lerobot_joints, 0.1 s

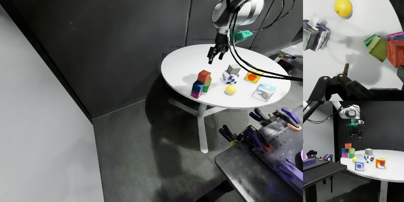R joints 16 28 -26 -114 19 138 -26, 605 -91 204, 1 1 -100, -9 100 1, 88. Camera 132 545 598, 65 -26 -71, -43 -90 -7
{"j1.pos": 16.3, "j2.pos": 28.2, "j3.pos": -26.1, "j4.pos": -114.1, "j5.pos": 19.2, "j6.pos": 138.3, "j7.pos": -25.6, "grip.pos": 100}

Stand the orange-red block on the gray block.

{"j1.pos": 21.7, "j2.pos": 24.2, "j3.pos": -24.6, "j4.pos": -119.5, "j5.pos": 15.6, "j6.pos": 140.7, "j7.pos": -26.3, "grip.pos": 100}
